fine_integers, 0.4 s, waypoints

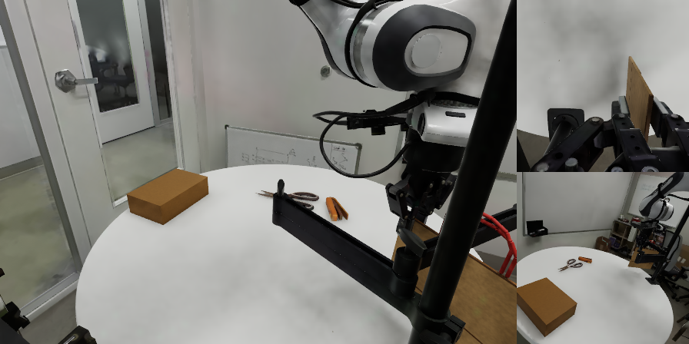R 585 -384 182, -1 4 -100, 82 -57 -3, 25. Camera 108 -379 473, 79 45 -42, 49 -87 0
58451,-38437,18245,-27523,-14327,-179,2538

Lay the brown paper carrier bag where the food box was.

59019,-39035,17445,-27719,-14474,-326,0
